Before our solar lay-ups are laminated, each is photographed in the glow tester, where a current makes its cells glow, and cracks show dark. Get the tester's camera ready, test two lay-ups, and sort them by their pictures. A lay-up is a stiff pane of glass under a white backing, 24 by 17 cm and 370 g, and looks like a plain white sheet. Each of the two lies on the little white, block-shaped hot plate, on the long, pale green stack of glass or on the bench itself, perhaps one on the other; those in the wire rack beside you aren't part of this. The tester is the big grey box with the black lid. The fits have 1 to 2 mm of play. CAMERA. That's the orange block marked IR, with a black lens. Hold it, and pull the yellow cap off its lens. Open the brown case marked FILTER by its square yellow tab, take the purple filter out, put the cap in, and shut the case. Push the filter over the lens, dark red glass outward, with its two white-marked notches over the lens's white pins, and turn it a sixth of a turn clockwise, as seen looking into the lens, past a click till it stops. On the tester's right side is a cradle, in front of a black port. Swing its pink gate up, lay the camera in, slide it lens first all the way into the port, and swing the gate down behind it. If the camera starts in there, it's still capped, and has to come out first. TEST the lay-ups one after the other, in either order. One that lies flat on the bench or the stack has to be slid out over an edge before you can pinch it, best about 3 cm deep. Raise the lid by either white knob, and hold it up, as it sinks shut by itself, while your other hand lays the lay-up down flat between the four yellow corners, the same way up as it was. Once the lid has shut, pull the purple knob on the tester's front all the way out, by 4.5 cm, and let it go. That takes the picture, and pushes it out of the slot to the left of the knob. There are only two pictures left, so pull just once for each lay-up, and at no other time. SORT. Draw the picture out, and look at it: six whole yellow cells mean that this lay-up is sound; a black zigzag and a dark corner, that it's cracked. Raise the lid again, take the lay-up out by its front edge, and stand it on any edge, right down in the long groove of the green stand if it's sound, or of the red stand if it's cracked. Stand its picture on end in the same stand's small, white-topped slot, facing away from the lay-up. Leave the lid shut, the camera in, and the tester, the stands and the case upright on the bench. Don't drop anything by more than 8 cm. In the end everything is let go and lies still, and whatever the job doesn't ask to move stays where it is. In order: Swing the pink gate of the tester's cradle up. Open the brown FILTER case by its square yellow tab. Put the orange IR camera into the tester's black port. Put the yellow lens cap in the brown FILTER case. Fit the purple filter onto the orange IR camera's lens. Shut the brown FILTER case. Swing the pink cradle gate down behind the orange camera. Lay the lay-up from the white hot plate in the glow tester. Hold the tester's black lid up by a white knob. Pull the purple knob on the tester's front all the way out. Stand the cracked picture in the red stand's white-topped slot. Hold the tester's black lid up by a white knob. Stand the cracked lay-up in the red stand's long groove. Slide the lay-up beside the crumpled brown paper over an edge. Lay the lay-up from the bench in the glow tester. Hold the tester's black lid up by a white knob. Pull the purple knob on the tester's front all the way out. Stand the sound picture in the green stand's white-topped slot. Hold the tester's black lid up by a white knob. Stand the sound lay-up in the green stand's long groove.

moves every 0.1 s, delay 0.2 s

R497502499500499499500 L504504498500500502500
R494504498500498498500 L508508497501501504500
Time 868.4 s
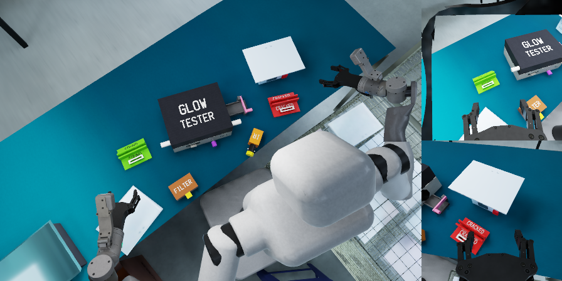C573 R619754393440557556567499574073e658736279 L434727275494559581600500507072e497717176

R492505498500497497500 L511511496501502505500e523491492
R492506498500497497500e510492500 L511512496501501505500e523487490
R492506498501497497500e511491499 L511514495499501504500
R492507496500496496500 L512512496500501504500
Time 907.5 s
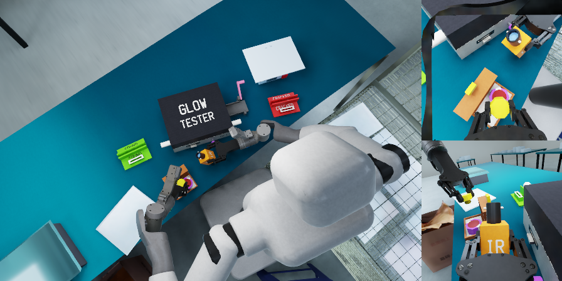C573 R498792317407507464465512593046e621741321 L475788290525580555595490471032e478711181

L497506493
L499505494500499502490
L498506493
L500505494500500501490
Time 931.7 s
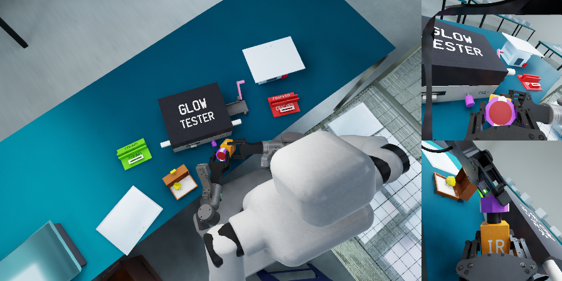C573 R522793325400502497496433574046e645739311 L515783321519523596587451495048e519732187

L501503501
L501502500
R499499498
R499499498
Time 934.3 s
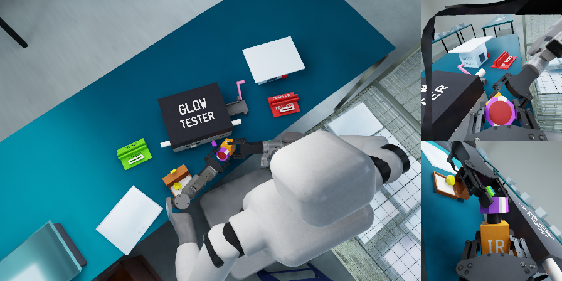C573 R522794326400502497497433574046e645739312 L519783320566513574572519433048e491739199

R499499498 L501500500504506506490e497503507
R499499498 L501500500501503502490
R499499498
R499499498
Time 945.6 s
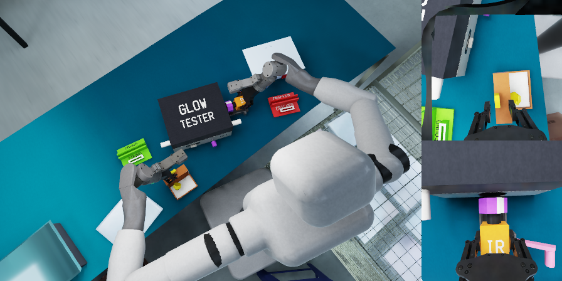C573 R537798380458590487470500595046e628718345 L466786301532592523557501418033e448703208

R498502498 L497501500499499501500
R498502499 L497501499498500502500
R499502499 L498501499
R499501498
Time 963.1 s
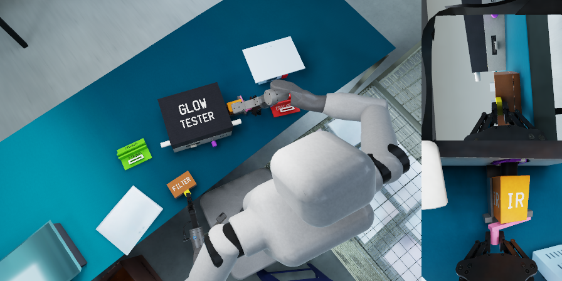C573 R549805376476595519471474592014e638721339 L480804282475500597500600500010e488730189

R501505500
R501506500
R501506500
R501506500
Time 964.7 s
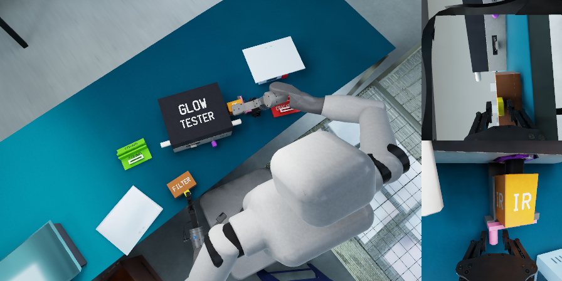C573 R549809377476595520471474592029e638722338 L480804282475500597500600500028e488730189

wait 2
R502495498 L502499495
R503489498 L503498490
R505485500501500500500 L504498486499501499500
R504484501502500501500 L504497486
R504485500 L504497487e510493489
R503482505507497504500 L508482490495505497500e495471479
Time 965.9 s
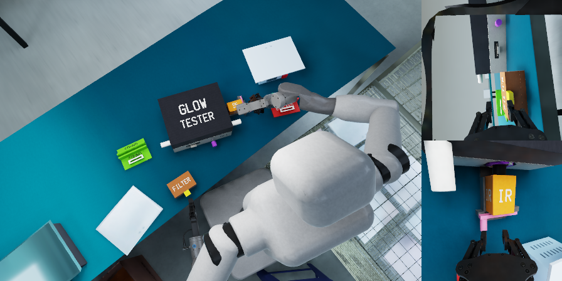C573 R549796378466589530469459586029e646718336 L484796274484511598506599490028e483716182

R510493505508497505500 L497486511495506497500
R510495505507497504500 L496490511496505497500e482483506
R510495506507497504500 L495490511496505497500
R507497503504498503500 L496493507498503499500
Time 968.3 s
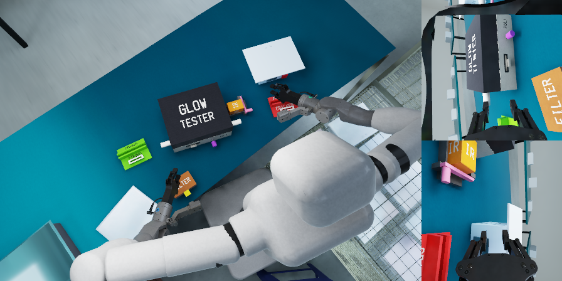C573 R571785393428539558481409537029e670706321 L471779299521541589516588456038e440676226

R509502503503499501500 L494499509
R509502503503499501500 L494500509e501502492
R509500504505498503500 L493501510e502505490
R513502505505498503500 L490500513500500500500
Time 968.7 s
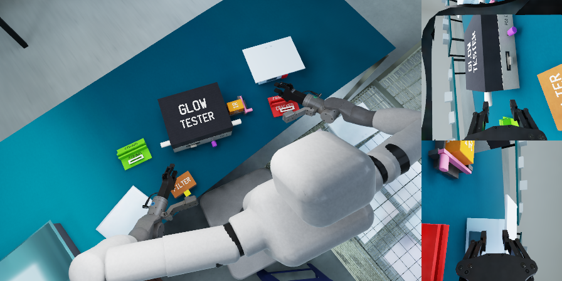C573 R575784395425532558483406530029e670707320 L468779303524542587515587454038e440675226

R513501504505498503500 L490501513
R513501505506498503500 L491502512500501499500
R509502504504499502500 L493501509
R509502503503499502500 L493502508
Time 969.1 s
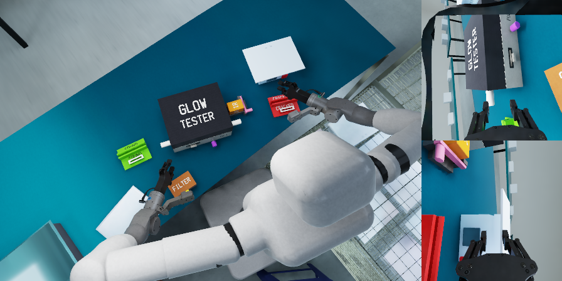C573 R579783396422523558487403522029e670708320 L465780308525542587515587453038e440676224

R510500503505498503500 L493503510e500505499
R512501505505498503500e496511496 L492504511e499505502
R511501505505498503500 L491503510
R511500505504499503500 L493504509
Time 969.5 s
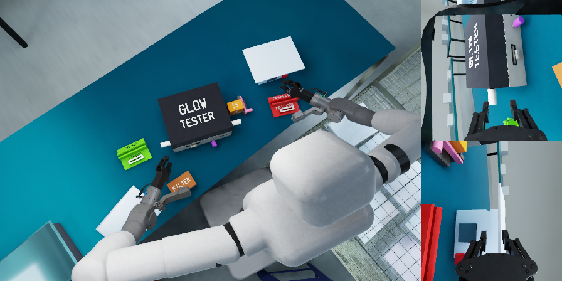C573 R582783398420517557491402516029e668710320 L462780312525542587515587453038e440678224

R509501504504499502500 L494503509
R507500504503499502500 L496502507
R505499506502499501500 L496502506
R503499506502499501500 L496502506
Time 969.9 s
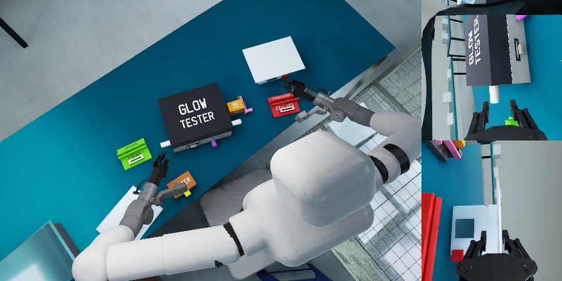C573 R586783399418509556495401509029e667714319 L458782316525542587516587453038e439679228

R503498507503500501500 L496502506
R502500506502500501500 L497502505
R502500505502499501500 L497502505
R502499505 L498502504
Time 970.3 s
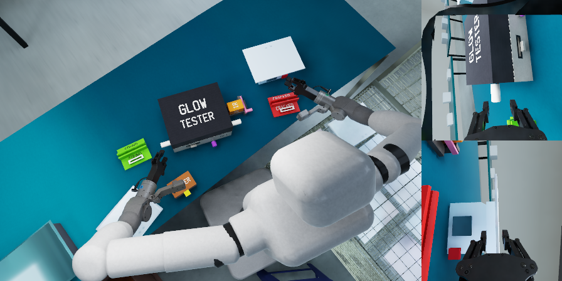C573 R587783401417506555496400506029e665716320 L457782318525542587516587453038e439679231

R503499505501500501500 L498501504
R502499504 L498501504
R501500504501500501500 L498501504
R501499504502499501500 L498501503
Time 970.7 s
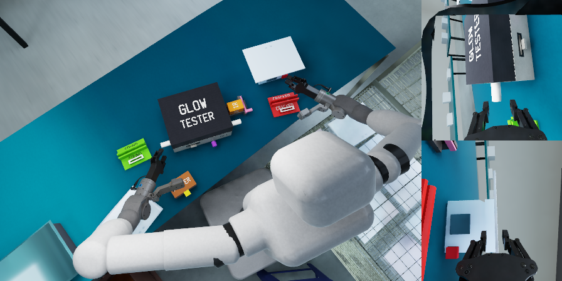C573 R588782403416504555498400504029e664717320 L456783319525542587516587453038e439680233

R501499503 L499501502
R502499503 L499501503
R501499503 L499501503
R501500503501500500500 L498501503
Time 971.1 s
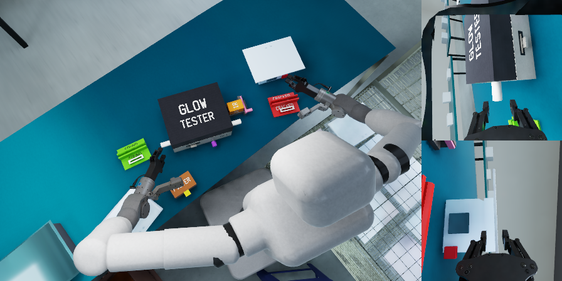C573 R588782404416503554499400503029e662718321 L455783321525542587515587453038e439680234

R501500502502500501500 L498501503
R501500502 L499500503
R501500503 L499500502
R502499503501499500500 L499501502
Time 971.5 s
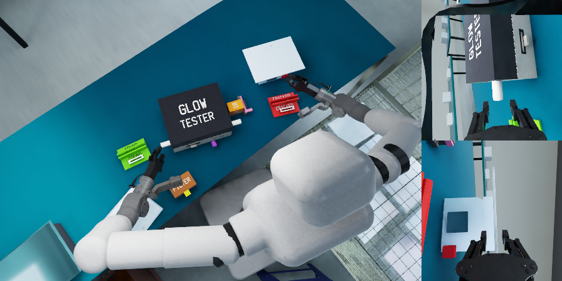C573 R589782405416501554499400501029e661719321 L454784322525542587515587453038e438680236

R501499503 L499501503
R501499503 L499501503
R501499502 L499501502
hold
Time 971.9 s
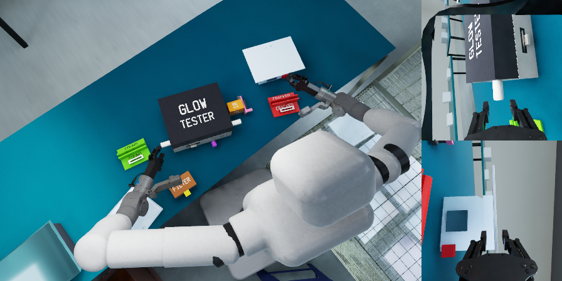C573 R589782406416501554499400500029e660720322 L453784322525542587515587453038e438680236

hold
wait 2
R494499502501500501500 L502502505499500500500
R489499505 L503504509
R486498507 L504505511
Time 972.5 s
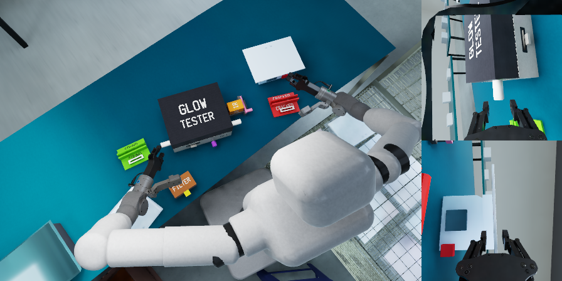C573 R589782406416501554499400500029e660720322 L453784323525542587515587453038e438680237

R487498508 L504507510
R491498506 L503505507
R491499506 L503504506
R490500508 L502504507
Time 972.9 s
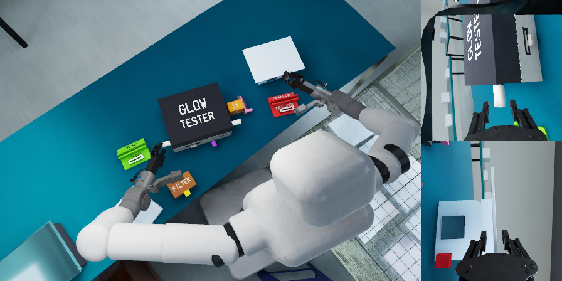C573 R584782408415500553500400500029e658722323 L454786327525543587516587453038e439682242

R488499509 L503505509
R489499509 L502505508
R491499507 L502504507
R492500506 L502504506
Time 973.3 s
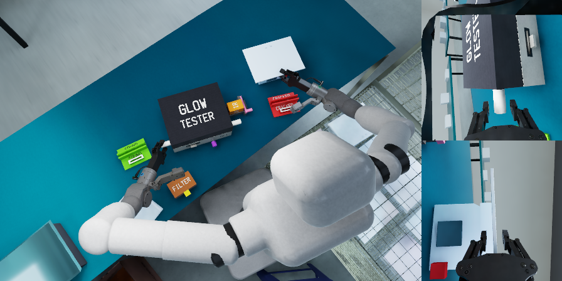C573 R580782411415499553500400500029e655723325 L456787330525543587516587453038e439683246

R496500504500499500471 L501504502499500501484
R498500502500499500471 L500503499499500501484
R501500501500500500483 L500502498499500500490
R500499500500501500495
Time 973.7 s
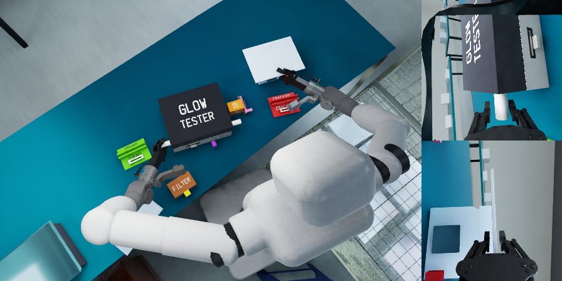C573 R577781413415499553501400500017e653724326 L456788333525543587516587453033e439683250

R500499500500500500495
R501499500500500500495
hold
hold
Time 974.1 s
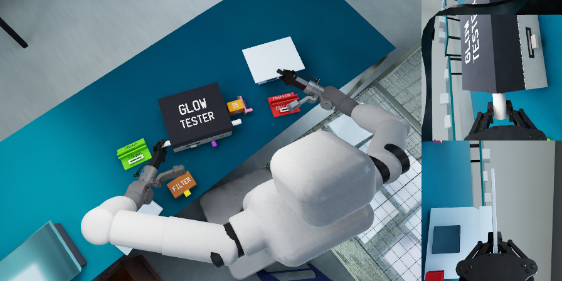C573 R577782413415500553500400500005e653724326 L456789332525543587516586452023e439683250

hold
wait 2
L500494501
L500488501
L499483502e497493478
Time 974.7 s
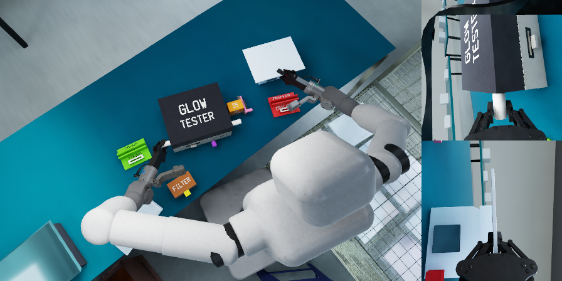C573 R577782413415500553500400500005e653724326 L456789332525544587516586452023e439683250

L498482502e497494475
L497481504
L497481505
L498482504
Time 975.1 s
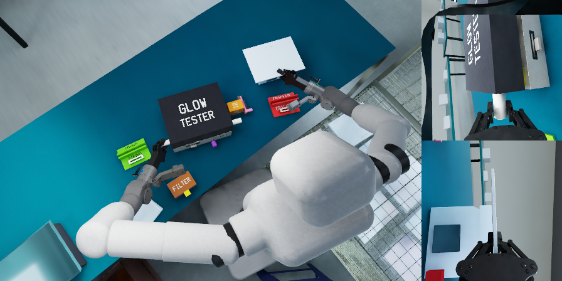C573 R577782413415500553500400500005e653724326 L457784332525545586516586451023e439680243

L498487502
L498487503e500499484
L498486504e500499482
L497482507
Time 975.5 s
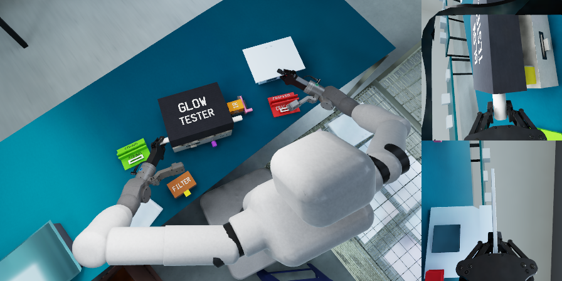C573 R577782413415500553500400500005e653724326 L456778332525544586515586451023e439677238

L497481508
L497482506
L498483505
L498483505
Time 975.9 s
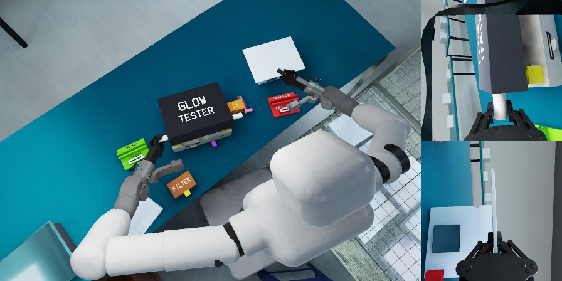C573 R577782413415500553500400500005e653724326 L456773334525544586516586451023e439676233

L498487504
L498488505e502503487
L497487506e502504487
L497483509
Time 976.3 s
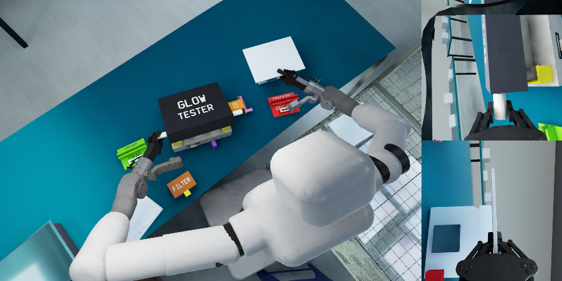C573 R577782413415500553500400500005e653724326 L455768335525544586515586451023e439675228

L497483510
L497483509
L497483508
L497484508
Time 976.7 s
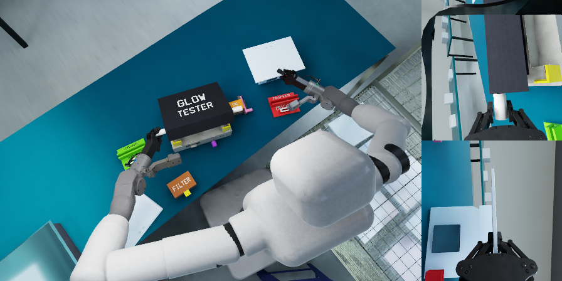C573 R577782413415500553500400500005e653724326 L455763338525545586516586451023e440675224

L497487507
L497489507
L497489508
L497490508
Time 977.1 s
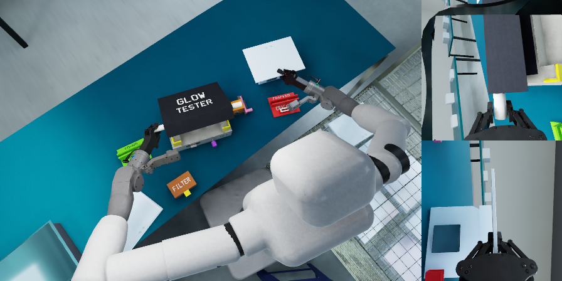C573 R577782413415500553500400500005e653724326 L454759340525544586516586451023e440675223

L497490507
L497492506
L497492506
L497493506
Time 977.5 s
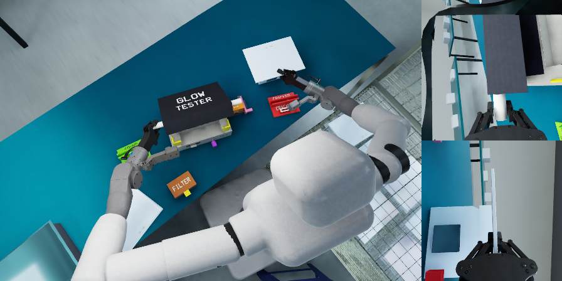C573 R577782413415500553500400500005e653724326 L453756342525544586516586451023e440674223

L497493505
L497493505
L497494505
L497494504
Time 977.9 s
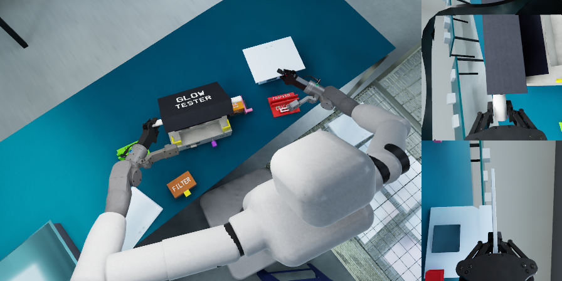C573 R577782413415500553500400500005e653724326 L453754344525544586516586451023e440674223

L497495504e500503497
L497495504
L497496503
L497496502
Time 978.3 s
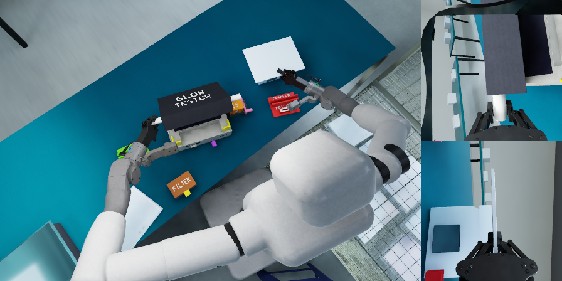C573 R577782413415500553500400500005e653724326 L453752345525544586516586452023e440674223

L497496503
L497495503
L497496503
L497495503
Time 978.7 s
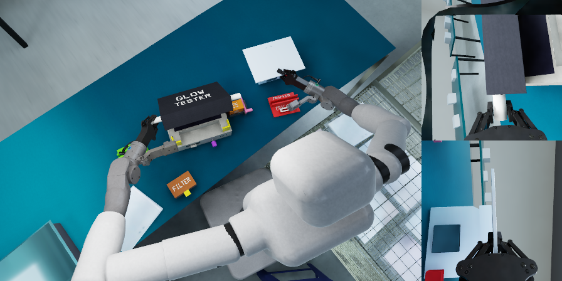C573 R577782413415500553500400500005e653724326 L452751345525544586516586451023e440674223

L497495504
L497495504
L497496503
L498496502
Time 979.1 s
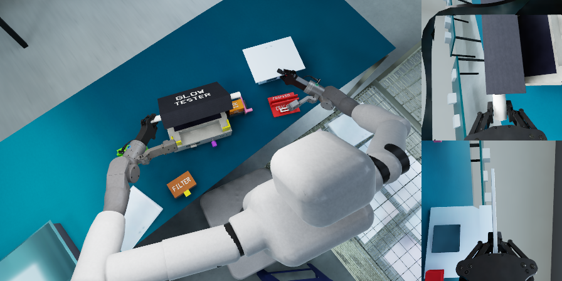C573 R577782413415500553500400500005e653724326 L452750346525544586516586451023e440674223

L498497502
L498497502
L498498502
L498498502
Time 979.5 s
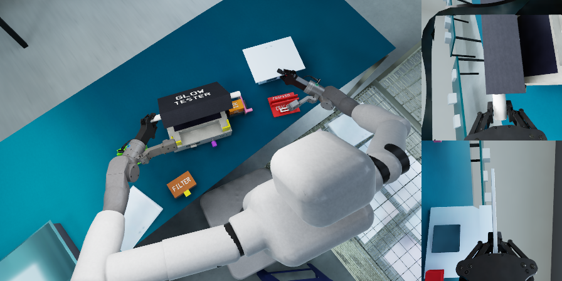C573 R577782413415500553500400500005e653724326 L452750346525544586516586451023e440674223

L498499501
hold
hold
hold
